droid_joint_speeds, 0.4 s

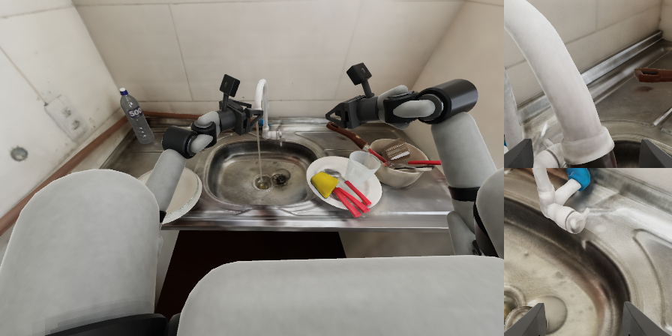R joints -7 38 14 -139 42 72 -18, 563 -187 227, 72 45 -53, 53 -85 0, 37. L joints -4 28 -6 -128 29 33 -29, 590 45 229, 63 -77 -11, -77 -64 1, 50. Torso joints 707. Base. Camera 64 62 523, 70 -1 -72, -2 -100 -1

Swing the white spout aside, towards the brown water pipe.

[0.00, 0.00, 0.00, 0.00, 0.00, 0.00, 0.00, 0.57, -0.07, -0.07, -0.08, 0.10, -0.06, -0.02, 0.02, 0.45, 0.000, 0.000, 0.000, 0.000]
